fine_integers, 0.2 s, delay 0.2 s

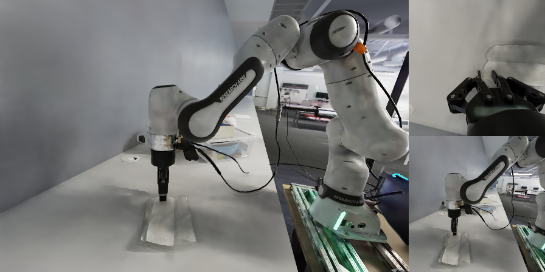R 591 209 20, 0 0 -100, -48 88 0, 37. Camera 361 631 375, 23 -93 -29, -96 -26 8
59110,20939,1985,-7840,30418,-25,3714

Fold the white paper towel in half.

59107,20925,2085,-7874,30487,39,22
